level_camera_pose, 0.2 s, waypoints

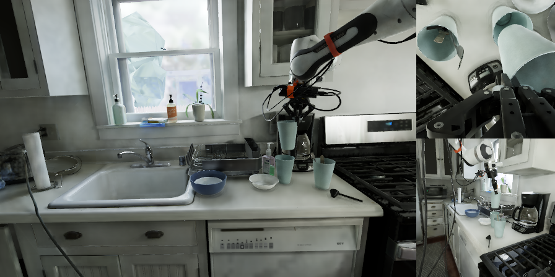R 389 151 922, 9 96 27, -84 -7 54, 4. Camera 452, -1 22 98, 100 4 0
R597538481509596527416493554004

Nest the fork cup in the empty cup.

R597541483505595530415489551000
